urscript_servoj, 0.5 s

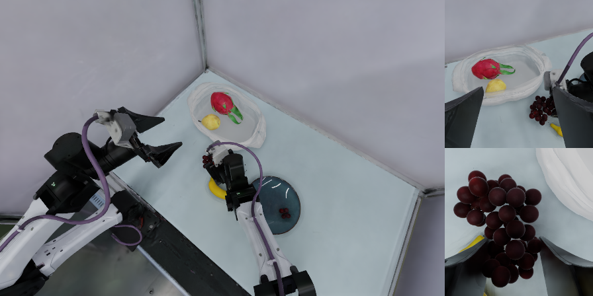R joints 51 123 84 -1 -11 -17, 333 142 60, 34 70 -62, 93 -34 12, 58. L joints -2 30 41 -12 15 5, 254 264 323, 96 -28 0, -28 -96 -6, 88. Camera 149 1 751, 33 25 -91, 60 -80 0
servoj([0.8857, 2.1421, 1.4655, -0.0115, -0.1839, -0.2906]) # right
rq_move(86) # right
servoj([-0.0267, 0.5152, 0.7109, -0.2106, 0.2641, 0.0791]) # left
rq_move(0) # left

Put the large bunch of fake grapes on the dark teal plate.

servoj([0.8785, 2.1135, 1.4478, -0.0149, -0.2002, -0.3301]) # right
rq_move(202) # right
